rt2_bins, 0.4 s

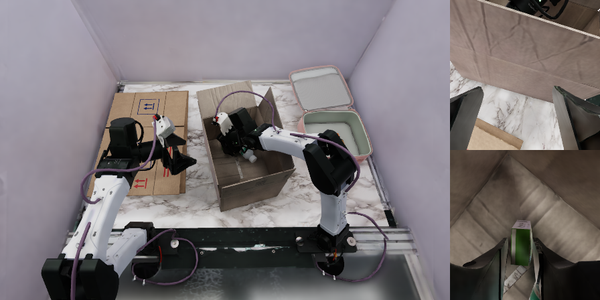R 363 30 37, 36 55 -75, 82 -57 -2, 29. L 245 157 220, 38 -88 -27, -88 -44 18, 87. Camera -114 44 854, 49 -1 -87, -1 -100 0

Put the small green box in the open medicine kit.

0 130 129 129 129 127 128 255 128 128 128 128 128 128 0
